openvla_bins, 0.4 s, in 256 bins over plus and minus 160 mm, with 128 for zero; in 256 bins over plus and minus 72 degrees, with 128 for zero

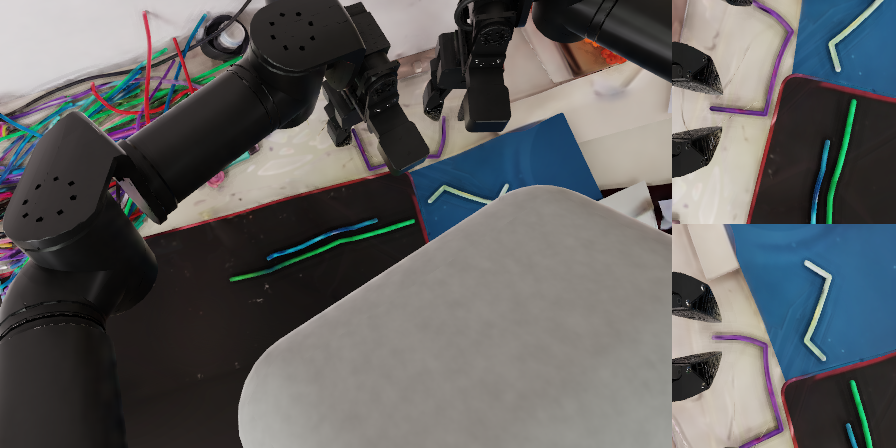R 172 -165 871, 0 33 94, -100 1 0, 29. L 35 -135 860, 4 22 97, -89 46 -7, 32. Camera 868, 0 -16 -99

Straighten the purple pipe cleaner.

129 133 140 128 127 121 84 129 124 145 128 127 129 89
